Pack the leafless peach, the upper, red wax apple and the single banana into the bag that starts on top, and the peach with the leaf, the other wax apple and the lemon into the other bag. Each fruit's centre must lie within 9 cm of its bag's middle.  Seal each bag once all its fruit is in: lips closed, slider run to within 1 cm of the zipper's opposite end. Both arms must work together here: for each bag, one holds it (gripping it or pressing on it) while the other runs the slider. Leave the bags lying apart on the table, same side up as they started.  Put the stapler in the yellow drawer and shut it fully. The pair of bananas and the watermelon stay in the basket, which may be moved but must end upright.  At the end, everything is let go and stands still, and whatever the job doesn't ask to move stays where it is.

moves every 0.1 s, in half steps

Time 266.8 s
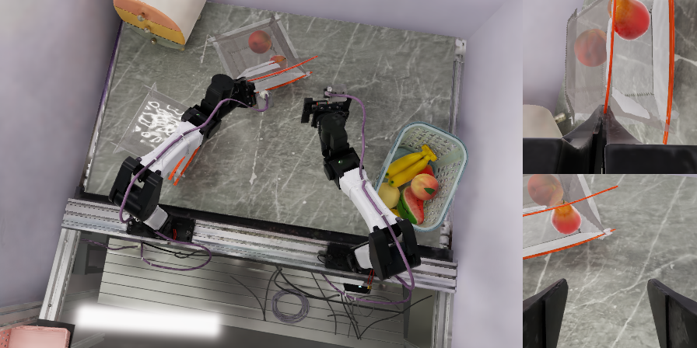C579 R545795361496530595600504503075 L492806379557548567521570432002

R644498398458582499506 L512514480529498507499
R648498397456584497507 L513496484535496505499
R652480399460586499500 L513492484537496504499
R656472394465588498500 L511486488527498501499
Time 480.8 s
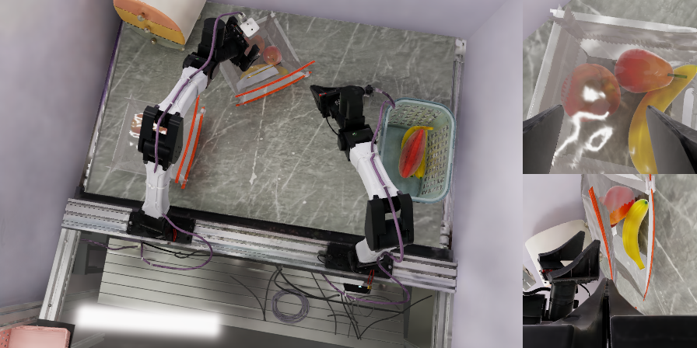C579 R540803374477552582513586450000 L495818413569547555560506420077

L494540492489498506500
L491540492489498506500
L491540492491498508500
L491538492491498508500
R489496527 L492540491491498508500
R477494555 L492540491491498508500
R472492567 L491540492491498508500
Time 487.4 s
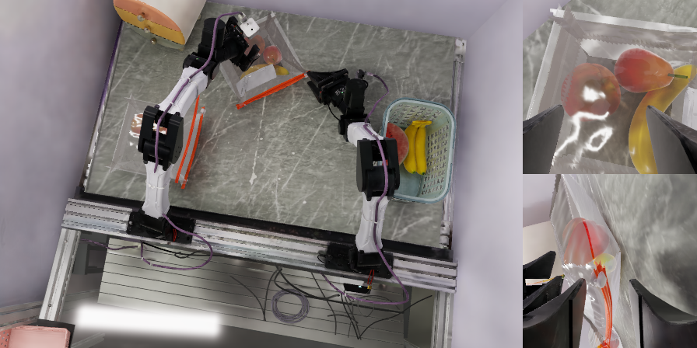C579 R541833395457536583516593468041 L495818413569547555560506420077

R486486514 L491538492491498508500
R484486515 L492538491491498508500
R484486515 L492538491491498508500
R487486513 L492538491491498508500
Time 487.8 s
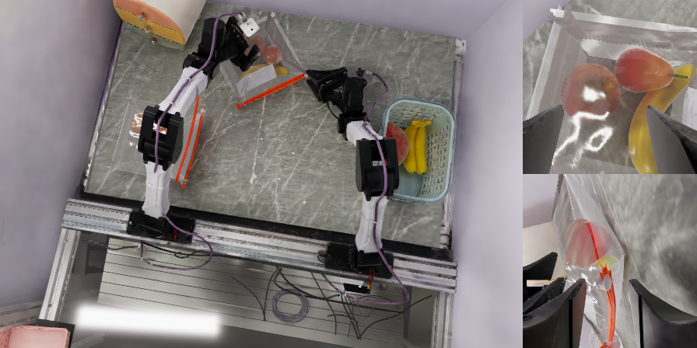C579 R540832396457536583516593468041 L495818413569547555560506420077

R492492506 L491538492491498508500
L492538491491498508500
R503504500 L492538491491498508500
L491538492491498508500
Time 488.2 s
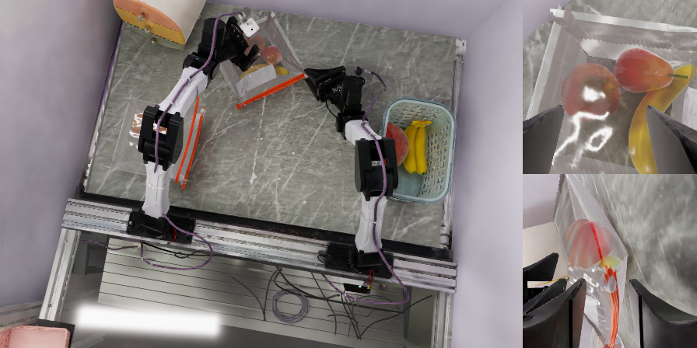C579 R539832396457536583516593468041 L495818413569547555560506420077

L491538492491498508500
L492538491491498508500
L492538491491498508500
R500500500501500502494 L491536492491498508500
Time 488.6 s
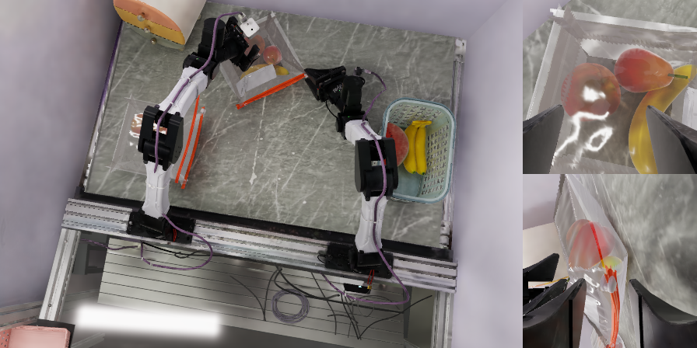C579 R539832396457536583516593467040 L495818413569547555560506420077

R500500500501500502494 L492538491491498508500
R500498500501500502489 L491536492491498508500
R500496500503500500489 L491536492491498508500
R500496500503500500489 L492536491491498508500
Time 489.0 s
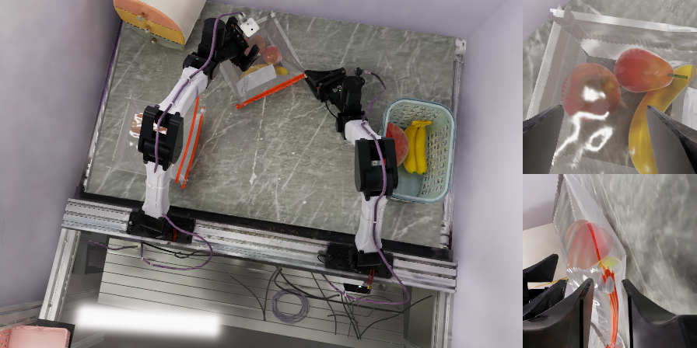C579 R539832396458537583515593467026 L495818413569547555560506420077

R501496502503500500489 L492536491491498508500
R500494500503500500489 L492536491491498508500
R500492500503500500489 L492536491492498506500
R500492500503500500489 L492536491492498506500
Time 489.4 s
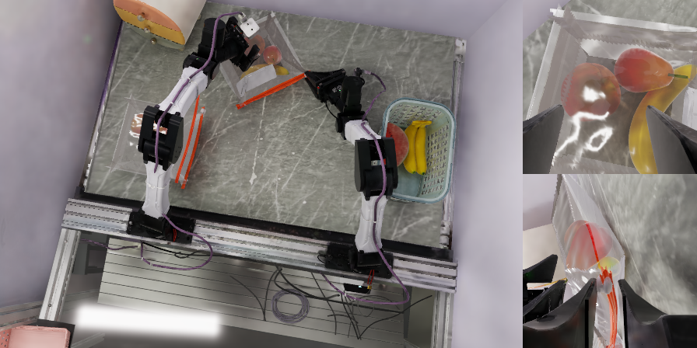C579 R539833396458537583515593466021 L495818413569547555560506420077

R500492500503500500494 L492536491491498508500
R500492500503498500494 L492536491491498508500
R500492500503498500494 L492536491491498508500
R500492500503498500504 L492536491491500508500
R500492500 L492536491491500508500
R501494502 L492536491491498508500
R501494502 L492536491491498508500
R500494500 L492536491491500508500
R500494500 L491536492491498508500
R501494502 L491536492491498508500
R500494500 L491536492491498508500
R500494500 L492536491491498508500
R500494500 L492536491491498508500
R500494500 L491536492491498508500
R500494500 L491536492491498508500
R489494496503500500506 L492536491491500508500
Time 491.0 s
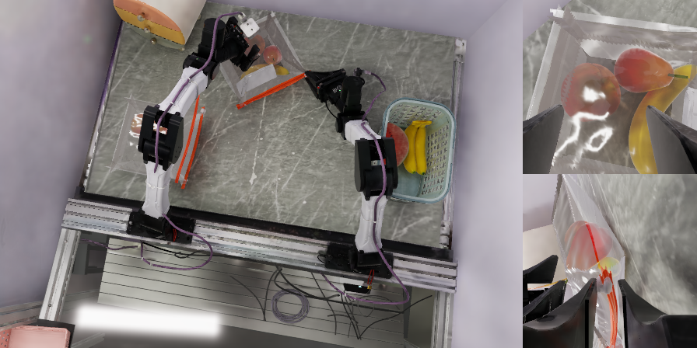C579 R539833397458537583515593467021 L495818413569547555560506420077

R481494492 L491536492491498508500
R474494487 L492536491491498508500
R474494490 L491536492491498508500
R470494488 L491536492491498508500
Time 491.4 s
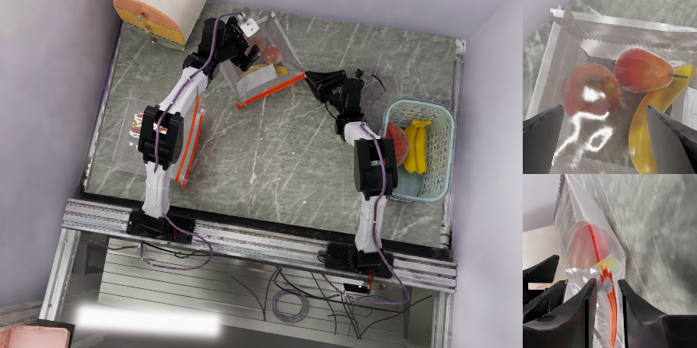C579 R539833396459535584515594469021 L495818413569547555560506420077

R465496485 L491536492491498508500
R459496482 L491536492491498508500
R454496481 L491536492491498508500
R450496479494496499500 L491536492491498508500
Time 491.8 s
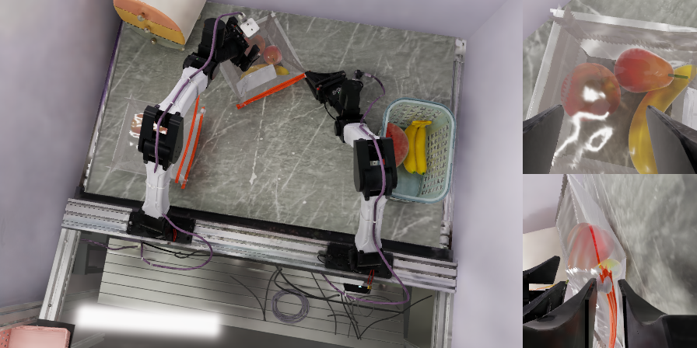C579 R539833396461533586514594470021 L495818413569547555560506420077

R450496479494494499500 L491536492491498508500
R450496479493494501500 L491536492491498508500
R450496479493492501500 L491536492491498508500
R450496479493492501500 L491536492491498508500
